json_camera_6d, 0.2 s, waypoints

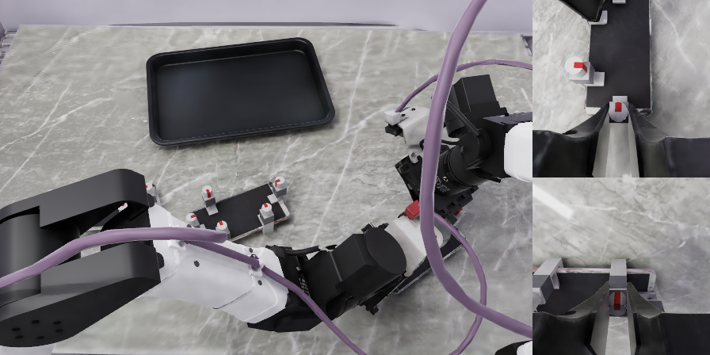R 244 52 769, -23 27 94, 81 -49 33, 16. L 174 131 718, 67 -15 72, 58 71 -39, 16. Camera 711, 0 -57 -82
{"right": {"position": [0.244, 0.052, 0.769], "rotation": [-0.543, -0.833, 0.104, 0.808, -0.485, 0.334], "gripper": 0.016}, "left": {"position": [0.174, 0.131, 0.718], "rotation": [0.460, -0.684, -0.566, 0.579, 0.715, -0.393], "gripper": 0.016}}

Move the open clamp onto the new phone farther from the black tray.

{"right": {"position": [0.245, 0.048, 0.767], "rotation": [-0.534, -0.844, 0.048, 0.804, -0.489, 0.338], "gripper": 0.000}, "left": {"position": [0.174, 0.128, 0.719], "rotation": [0.488, -0.637, -0.597, 0.582, 0.747, -0.321], "gripper": 0.000}}
